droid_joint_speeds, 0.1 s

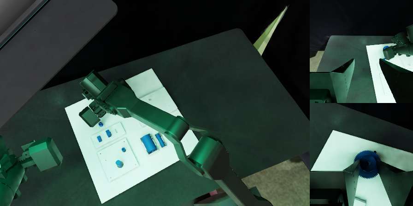R joints 32 139 118 -34 3 5, 520 60 62, 52 25 -82, 43 -90 0, 28. L joints -1 71 74 -45 -1 -1, 353 243 282, 75 -1 -66, 0 -100 1, 50. Camera 131 -8 757, 41 -14 -90, -36 -93 -2

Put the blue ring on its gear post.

[0.00, 0.01, 0.00, 0.01, 0.00, 0.00, 1.00, 0.00, 0.00, 0.00, 0.00, 0.00, 0.00, 0.42]
